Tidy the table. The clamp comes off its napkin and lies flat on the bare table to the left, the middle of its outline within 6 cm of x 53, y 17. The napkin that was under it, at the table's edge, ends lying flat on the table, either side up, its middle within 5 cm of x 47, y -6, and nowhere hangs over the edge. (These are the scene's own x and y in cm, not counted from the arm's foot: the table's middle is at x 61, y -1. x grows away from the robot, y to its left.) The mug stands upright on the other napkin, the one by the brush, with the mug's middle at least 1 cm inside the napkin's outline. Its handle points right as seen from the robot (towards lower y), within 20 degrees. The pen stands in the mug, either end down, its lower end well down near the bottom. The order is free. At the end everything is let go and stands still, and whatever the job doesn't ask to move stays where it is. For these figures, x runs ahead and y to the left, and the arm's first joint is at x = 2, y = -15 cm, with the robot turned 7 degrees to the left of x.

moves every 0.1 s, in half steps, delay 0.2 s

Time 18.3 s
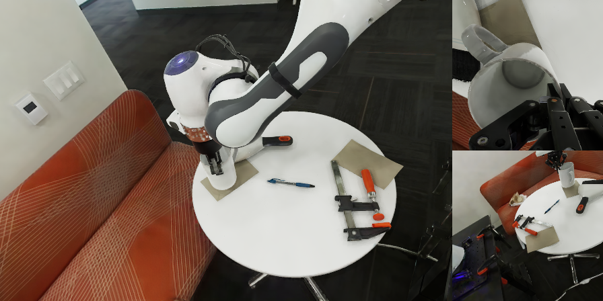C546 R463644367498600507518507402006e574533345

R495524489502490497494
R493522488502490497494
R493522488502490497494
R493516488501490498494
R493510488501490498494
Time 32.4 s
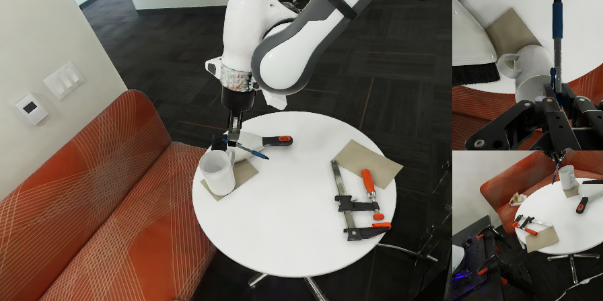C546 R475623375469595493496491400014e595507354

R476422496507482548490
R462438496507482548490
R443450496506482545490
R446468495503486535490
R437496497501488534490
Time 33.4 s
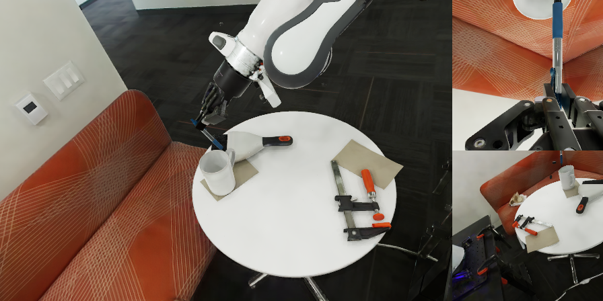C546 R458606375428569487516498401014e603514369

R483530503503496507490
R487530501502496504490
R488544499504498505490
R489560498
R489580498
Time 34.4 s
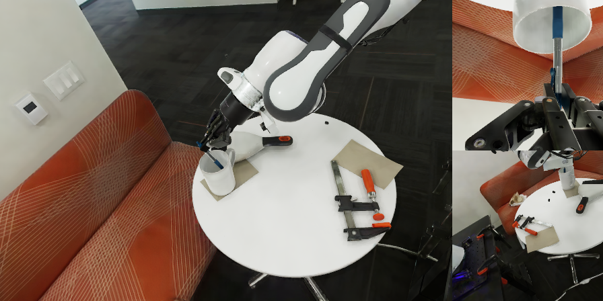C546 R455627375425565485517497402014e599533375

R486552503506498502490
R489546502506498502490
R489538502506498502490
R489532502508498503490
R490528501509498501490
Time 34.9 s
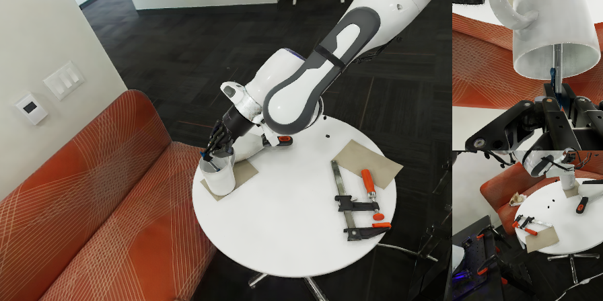C546 R455636375425565484518496402014e597541376

R490526501509498501490
R493526500507498500490
R493526500507498500490
R494520501506498502490
R494516501506498502490
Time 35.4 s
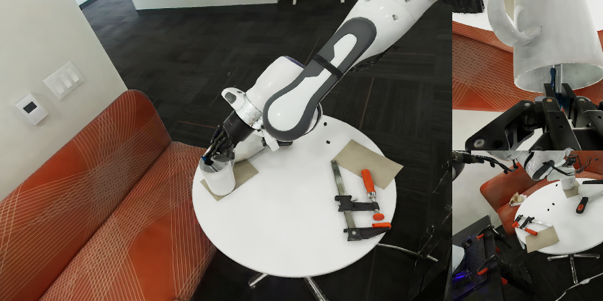C546 R454641375425564484518497402014e596545376

R493510500506498502490
R493506500507498500490
R493504500507498500490
R494504498507498500490
R496504499506498502490
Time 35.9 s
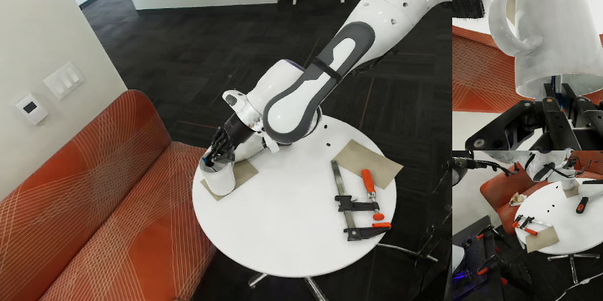C546 R454642375425564485518497402014e596546376

R498504499
hold
hold
hold
hold
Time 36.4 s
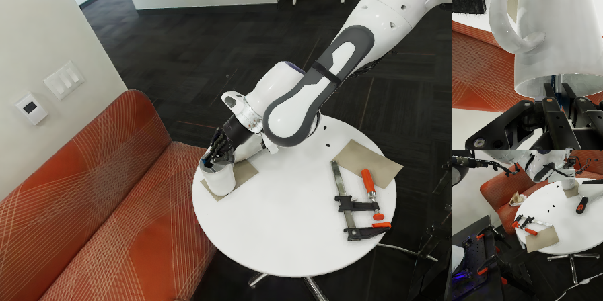C546 R454643375425564486519500402014e595547375

hold
hold
R500500500498500499514
R500500500498500499514
R500500500498500499514
R498500499498500499507
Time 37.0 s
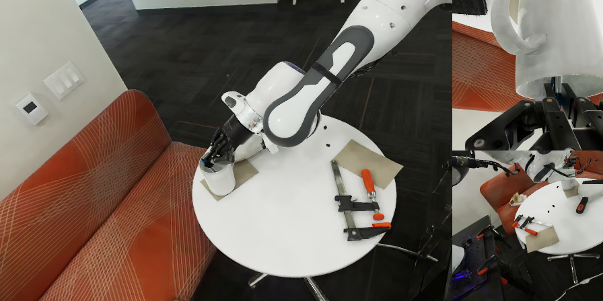C546 R454643375425564486519500402018e595547375

hold
hold
hold
hold
hold
hold
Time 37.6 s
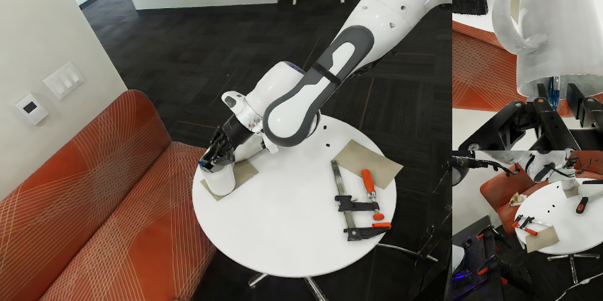C546 R454643375425564486518500402028e595547375

hold
R513478502
R526456505
R542434506
R559416506
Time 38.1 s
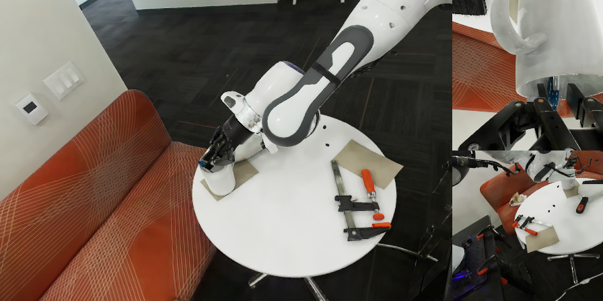C546 R453643375425564486518500402028e595546376

R588428494501502491500
R611448481501502484500
R602470477502502482500
R610494472504506479500
R616512474504508476500
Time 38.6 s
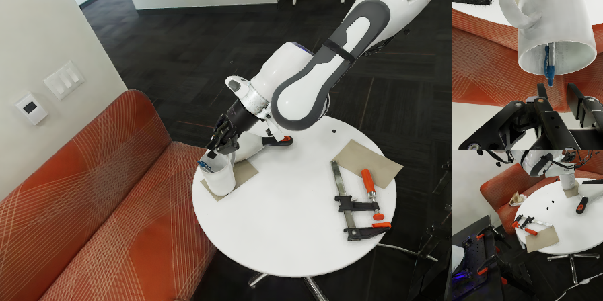C546 R460632376426565485518498402028e600536377

R621522473506510473500
R600514480506508477500
R597510481507510478500
R600510480506510477500
R610516475507512476500
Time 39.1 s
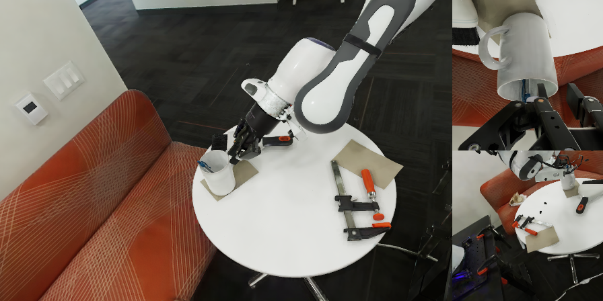C546 R474636371434574486516496401028e602524374

R593508483506510480500
R596508482506510480513
R602510481507510478513
R612516476507510476511
R593508480506508480500
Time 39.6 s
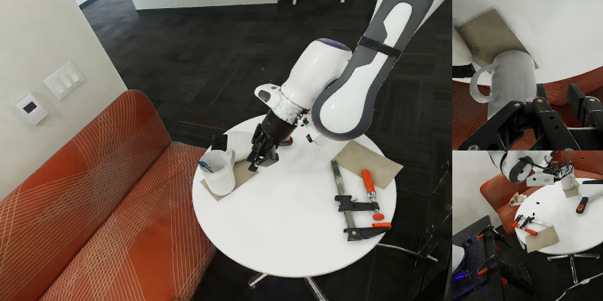C546 R487641366443582489511495401035e601515368

R595506479506508480500
R600508480507510478500
R612516476507510476500
R593508480506508480500
R594506478506508480500
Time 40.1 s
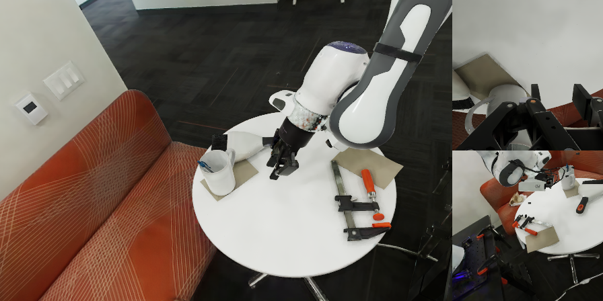C546 R500646362453588492507494400041e600508361

R601508478504508479500
R613514474505510474500
R595508479504508479500
R597508478504508479500
R600508476503508478500
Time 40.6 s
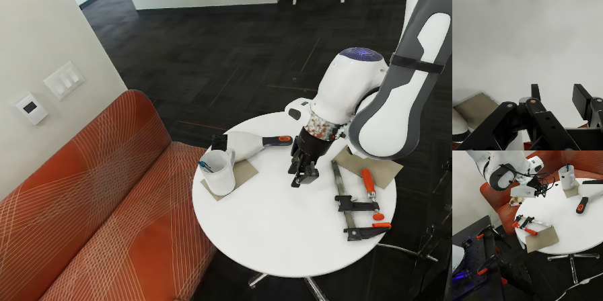C546 R514651357464593495502495400041e597503353

R613514472503508473500
R594506478503506481500
R593506476504508479500
R599508474503508478500
R611514471502510475500
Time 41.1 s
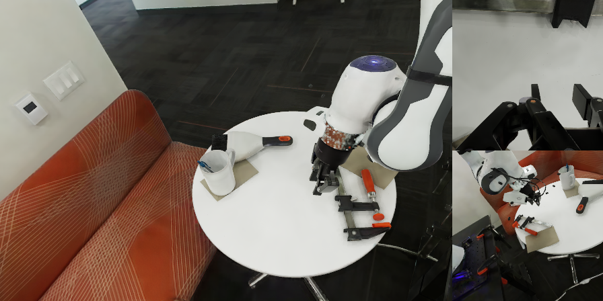C546 R527656353476597497498496400041e595500345

R592506474503508481500
R589506478502506482500
R585504480502506482500
R584504482502506482500
R579502483501506484500
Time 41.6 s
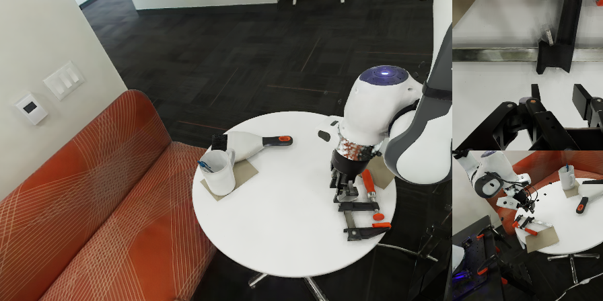C546 R539661348487599499494498400041e592498338

R569498483502506487500
R555494486499506490500
R550492490501504491500
R547490491501504491500
R548490493501504491500
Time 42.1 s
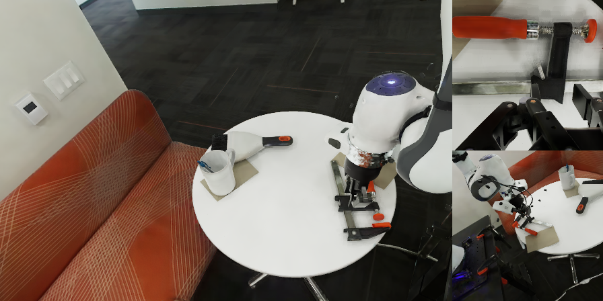C546 R547664346494600499492499400041e591498334

R547490491500504493500
R545490489500504493500
R547492491500504493500
R543490493500504493500
R536488493
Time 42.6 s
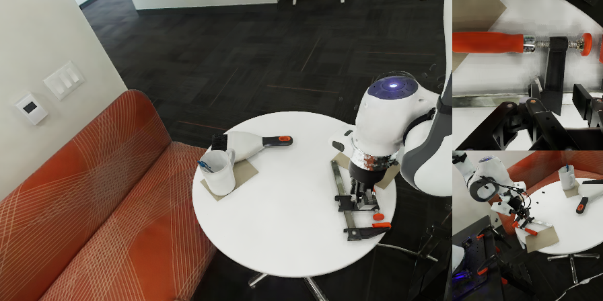C546 R551665345498600500491500400041e590498332

R532488495
R529486496
R528486497
R528486497
R524486497
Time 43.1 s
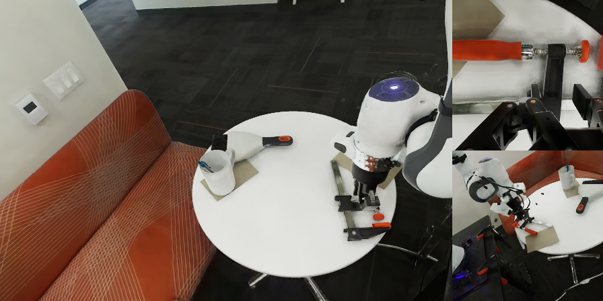C546 R553665344499600500490500401041e590498331

R516488498
R508492498
R502496501
hold
R498504503
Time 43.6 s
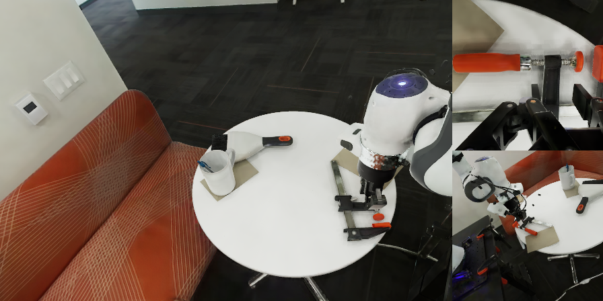C546 R556663344501600500488500401041e592496330

R498504503
R499506502
R497506501
R497506501
R497506501
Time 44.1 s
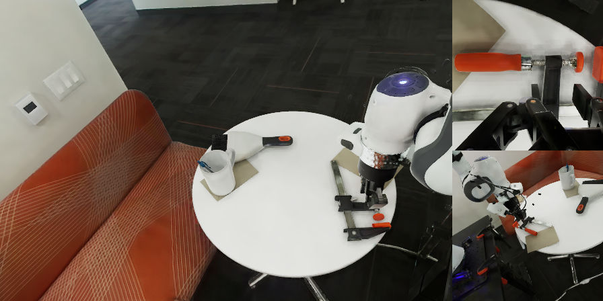C546 R556663344501600500489500401041e592496330

R497504501
R497504501
R496514502
R496524502
R496534502
R495540504
R495542504
R494542506
R493538503
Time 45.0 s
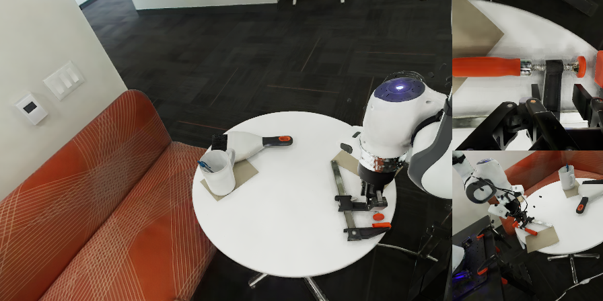C546 R557666343502600499489500401041e590498331

R492532502
R491528499
R495524497
R496518495
R496514495
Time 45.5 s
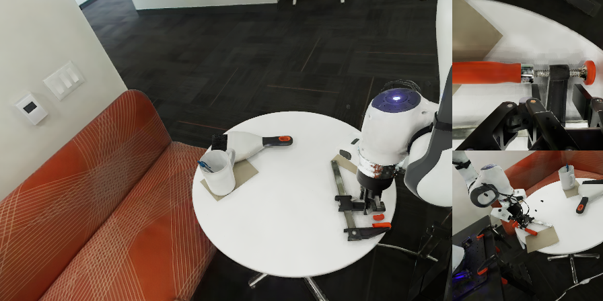C546 R557671344502600500489500401041e586503332

R494510494
R494508494
R494506494
R494506494
R495506497
R496504499
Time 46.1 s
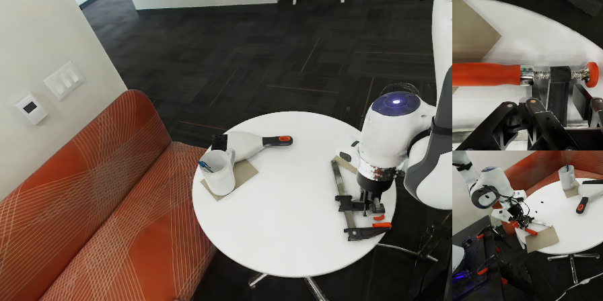C546 R557673343502600500489500401041e585504333

R497502501501500503460
R497500501499500502460
R500500500500500500461
R502502494498498499471
R503504492498498499476
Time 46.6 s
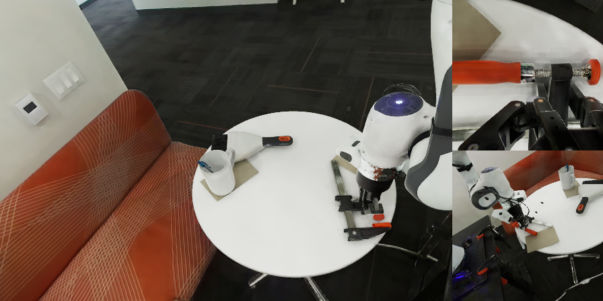C546 R556673344500600500488500401026e585505334

R503504492498498499476
R503504492498498499476
R503504492
R503504492
R503504492
R503504492
R503480492
R503456492
R503434492
R503414492
R502416497
R504426501
R507442500
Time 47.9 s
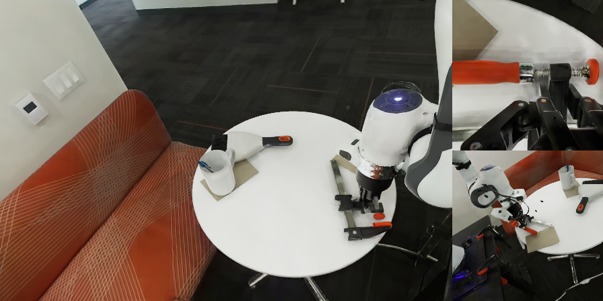C546 R556670343500600499489499401024e586503333

R510456499
R510462499
R507464500
R502464501
R495468504
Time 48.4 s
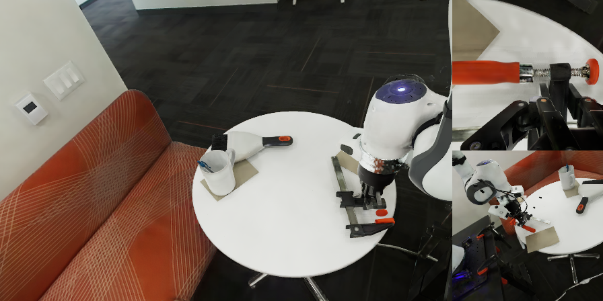C546 R557666343501600499489499401024e590498332

R491476506
R491486506
R495496504
R497504501
R498508499
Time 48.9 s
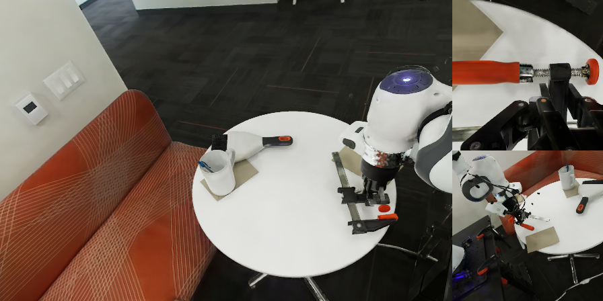C546 R557661343500600499490499401024e593494330

R498508499
R497508501
R499508502
R499508502
R499508502
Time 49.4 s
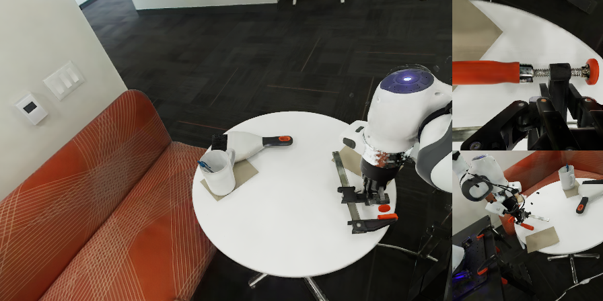C546 R557661343500600500489500401024e594494330

R496506502
R496504502
R493502503
R493502503
R493502503
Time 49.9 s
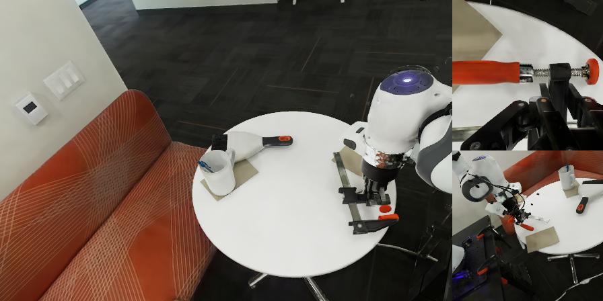C546 R557662343501600499489500401024e593495330

R496502502
hold
hold
hold
hold
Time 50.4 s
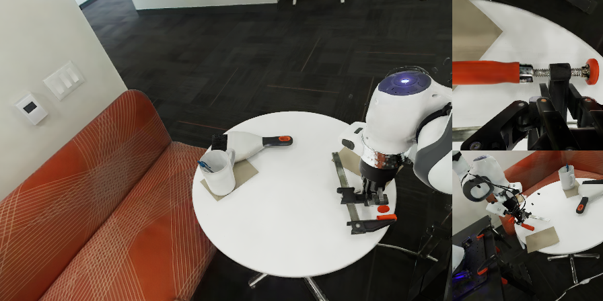C546 R556662343500600500489500401024e593495330

hold
R477498494500504500490
R455500489500506500490
R426500482500510500490
R411502475499512497490
R408504472499514497490
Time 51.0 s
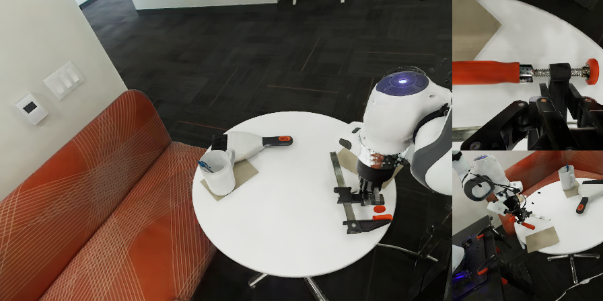C546 R553662343499600500487500401024e592496329

R406506471498516496490
R406508471498516496490
R407508474499516494490
R406508476499516494490
R404508475498518496490
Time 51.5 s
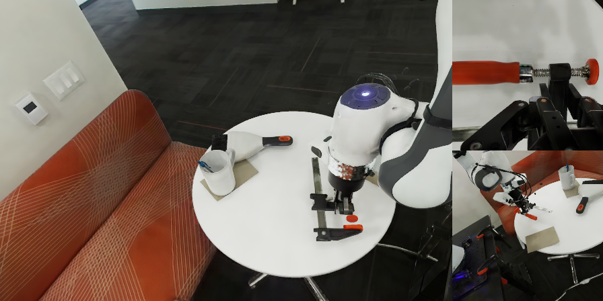C546 R536661339498600501480500402024e588498324

R403510472498518496490
R403510472498518496490
R403512472498516496490
R406512471498516496490
R433510477496512495490
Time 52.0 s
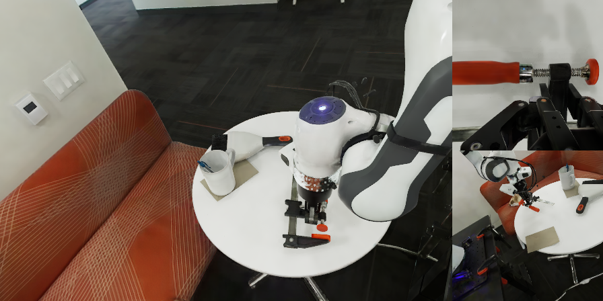C546 R518662335498600501471501404024e582503319

R447524479496510495490
R459532482496510495490
R465538484497508493490
R469536484497508493490
R478534486498506496490
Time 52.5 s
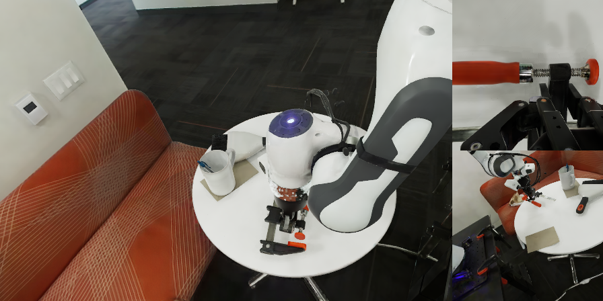C546 R506664332498600501465500406024e578509316

R486530486498504496490
R494526487
R496524488
R498524489
R496522488
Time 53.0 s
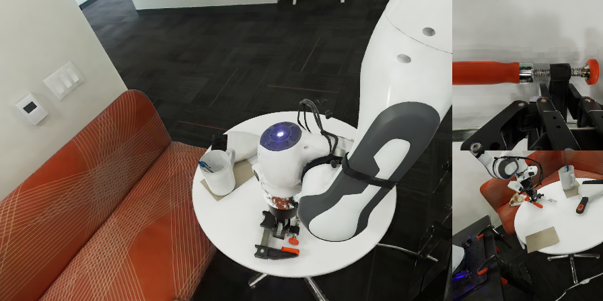C546 R503669332499600501463501407024e574515316

R496520488
R496514488
R497508486
R499504487
R499502487
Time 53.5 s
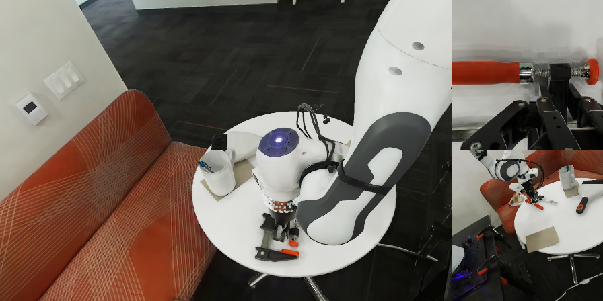C546 R503672332500600501463501407024e573518315

R501502488
R501502491
R503502495
R503502499
R504502501
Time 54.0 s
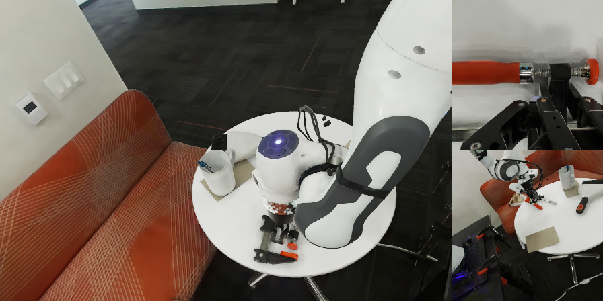C546 R502673330499600501462500408024e573518315

R504502501
R503502502
hold
hold
hold
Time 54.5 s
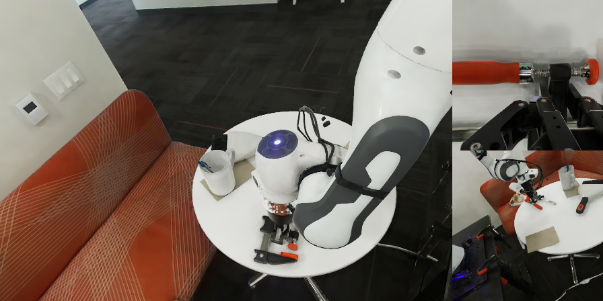C546 R502673330500600500462500408024e573518315

hold
hold
hold
R502502501500500500514
R502502501500500500513
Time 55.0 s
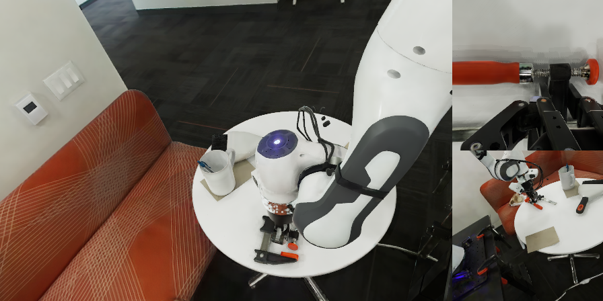C546 R502673330500600500462500407024e573518315

R502502501500500500513
R503502499500500500507
hold
hold
hold
